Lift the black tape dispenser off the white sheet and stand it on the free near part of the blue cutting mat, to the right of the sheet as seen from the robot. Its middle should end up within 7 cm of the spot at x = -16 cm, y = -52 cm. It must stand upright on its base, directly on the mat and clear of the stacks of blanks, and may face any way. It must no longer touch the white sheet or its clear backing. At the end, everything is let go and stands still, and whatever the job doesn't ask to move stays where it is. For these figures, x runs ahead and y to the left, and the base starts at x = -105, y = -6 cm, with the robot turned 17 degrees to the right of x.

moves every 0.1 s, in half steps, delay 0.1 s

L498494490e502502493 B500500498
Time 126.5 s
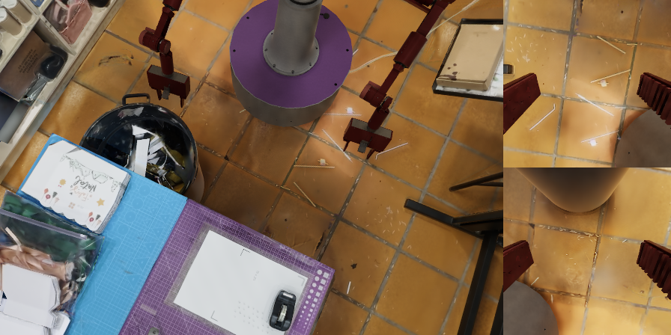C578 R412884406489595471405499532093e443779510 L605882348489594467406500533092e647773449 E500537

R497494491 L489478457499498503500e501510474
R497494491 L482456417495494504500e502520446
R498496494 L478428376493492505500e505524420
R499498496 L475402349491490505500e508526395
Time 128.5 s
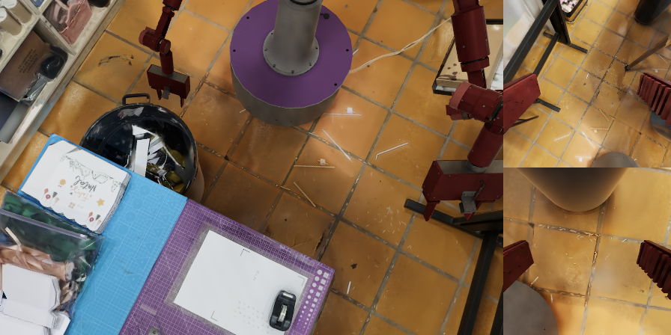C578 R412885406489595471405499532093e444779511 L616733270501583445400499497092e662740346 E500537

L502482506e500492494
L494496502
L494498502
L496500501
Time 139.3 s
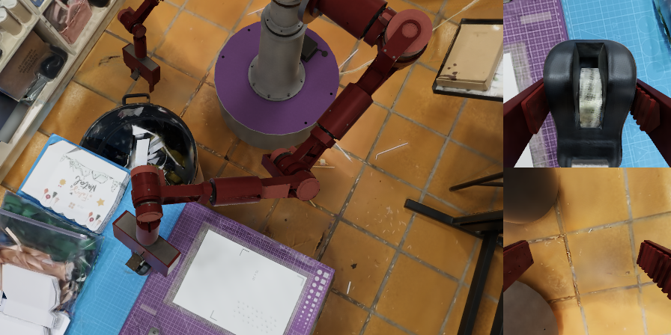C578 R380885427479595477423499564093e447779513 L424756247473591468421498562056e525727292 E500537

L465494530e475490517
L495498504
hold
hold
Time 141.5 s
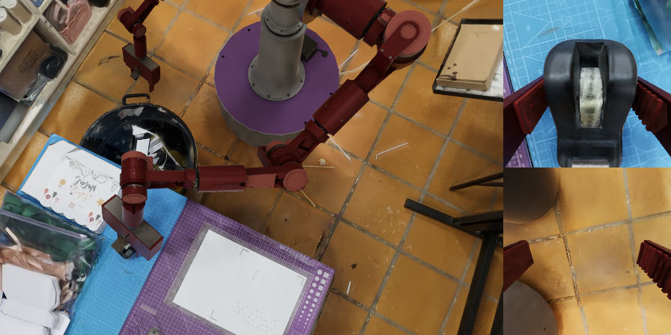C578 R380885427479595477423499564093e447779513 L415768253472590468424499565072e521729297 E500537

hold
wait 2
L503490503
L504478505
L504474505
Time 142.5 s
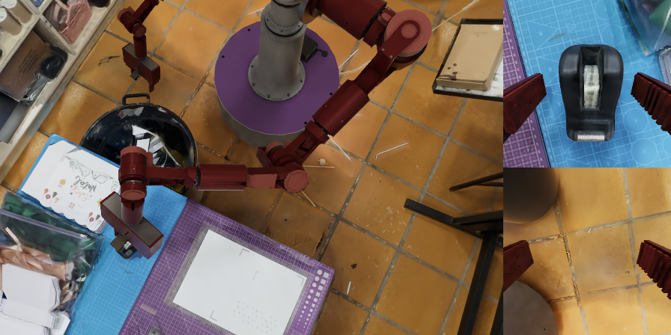C578 R380885427479595477423499564093e447779513 L417763254472590468424500565081e521728296 E500537

L507476508
L509476511
L512476511
L512476511
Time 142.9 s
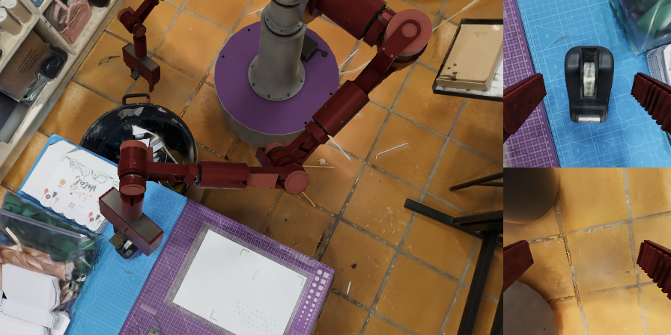C578 R380885427479595477423499564093e447779513 L418757256472590468424500565081e521726295 E500537

L509476511
L509476511e506488489
L512476511e506488489
L512478508
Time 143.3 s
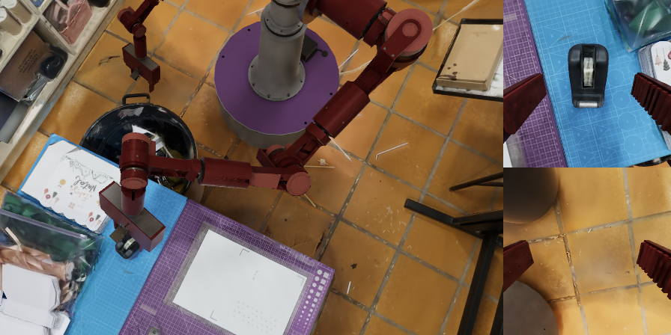C578 R380885427479595477423499564093e447779513 L420752259472590468424499565081e521725294 E500537

L505488506
L501498502
hold
hold
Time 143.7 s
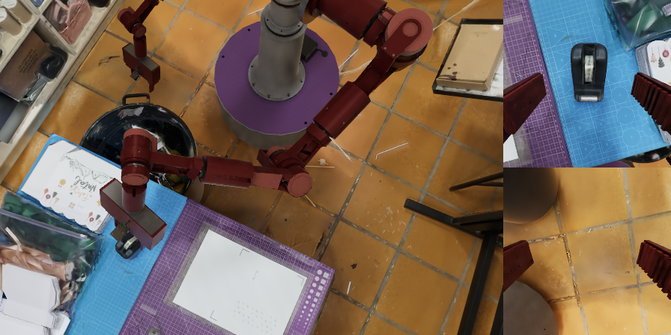C578 R380885427479595477423499564093e447779513 L421749260472590468424500565081e522724293 E500537

hold
hold
hold
hold
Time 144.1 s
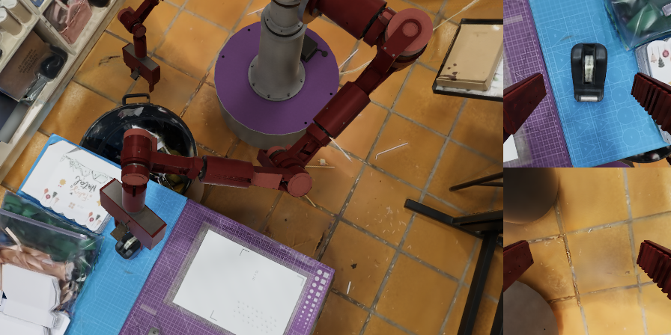C578 R380885427479595477423499564093e447779513 L421749260472590468424500565081e522724293 E500537

hold
hold
hold
hold
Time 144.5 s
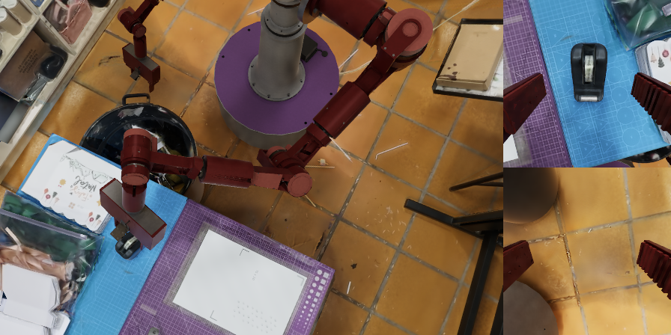C578 R380885427479595477423499564093e447779513 L421749260472590468424500565081e522724293 E500537

hold
hold
hold
hold
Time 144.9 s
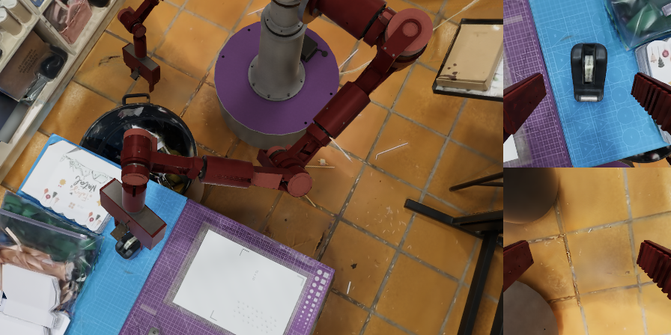C578 R380885427479595477423499564093e447779513 L421749260472590468424500565081e522724293 E500537

done
